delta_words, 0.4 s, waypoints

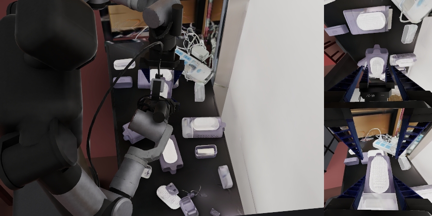R -5 1215 788, 8 57 82, 100 0 -10, 75. L 0 1171 832, -1 98 -22, 100 -1 -9, 87. Camera 1325, 0 85 52, 100 0 0

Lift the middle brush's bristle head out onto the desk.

R close 40 L down 9 near 19 tipaway 0 open 1
